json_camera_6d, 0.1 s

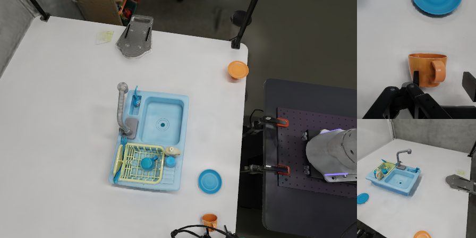R 138 405 686, 0 -19 98, 100 -9 -2, 62. Camera 829, 0 -32 -95
{"arm": {"position": [0.138, 0.405, 0.686], "rotation": [-0.091, -0.979, -0.184, 0.996, -0.089, -0.020], "gripper": 0.062}}

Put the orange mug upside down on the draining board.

{"arm": {"position": [0.118, 0.399, 0.708], "rotation": [-0.065, -0.882, -0.466, 0.996, -0.087, 0.025], "gripper": 0.063}}
